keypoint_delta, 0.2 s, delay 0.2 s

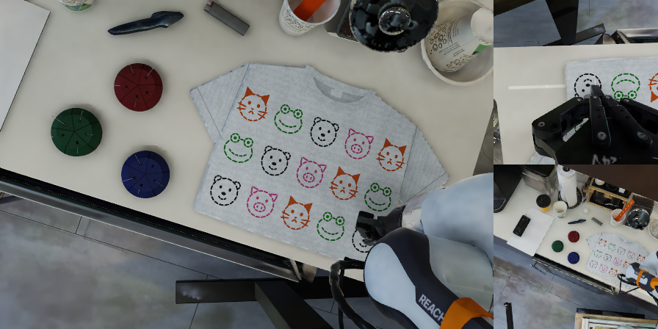R 333 796 -117, -9 97 -25, -93 0 37, 2. Camera 1010, 15 99 1, 99 -15 0

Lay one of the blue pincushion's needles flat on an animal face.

R508519506496499499504498495
